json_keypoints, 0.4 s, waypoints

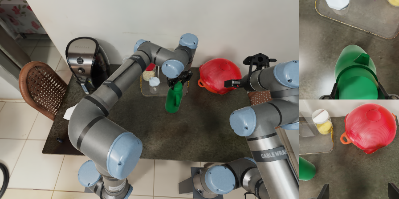R 375 -360 427, 50 1 -87, 1 -100 0, 88. L 458 -111 293, 0 1 -100, 42 -91 -1, 59. Camera -88 18 1035, 52 3 -85, 5 -100 0
{"right": {"points": [314.9, -360.2, 531.1, 374.3, -305.8, 427.2, 374.9, -413.4, 426.9]}, "left": {"points": [458.2, -112.0, 413.4, 474.8, -147.2, 293.2, 441.4, -75.4, 293.6]}}

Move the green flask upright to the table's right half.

{"left": {"points": [414.8, -214.8, 395.3, 425.6, -230.2, 275.2, 403.8, -197.8, 275.5]}}
